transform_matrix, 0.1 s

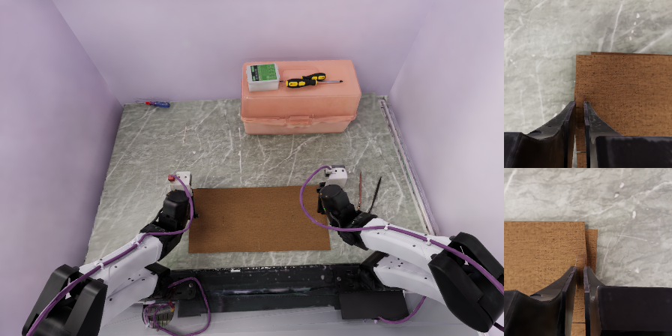R 259 -208 43, 81 0 -58, 0 -100 1, 8. L 259 239 42, 81 0 -58, 0 -100 0, 9. Camera -82 22 875, 48 0 -88, -3 -100 -2
right matrix: 0.580 0.002 0.815 0.259 0.005 -1.000 -0.002 -0.208 0.815 0.005 -0.580 0.043; gripper: 0.008
left matrix: 0.584 -0.003 0.812 0.259 -0.001 -1.000 -0.004 0.239 0.812 0.002 -0.584 0.042; gripper: 0.009

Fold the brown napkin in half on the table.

right matrix: 0.588 0.005 0.809 0.257 0.011 -1.000 -0.002 -0.209 0.809 0.011 -0.588 0.043; gripper: 0.000
left matrix: 0.585 -0.006 0.811 0.259 -0.001 -1.000 -0.007 0.239 0.811 0.003 -0.585 0.042; gripper: 0.000
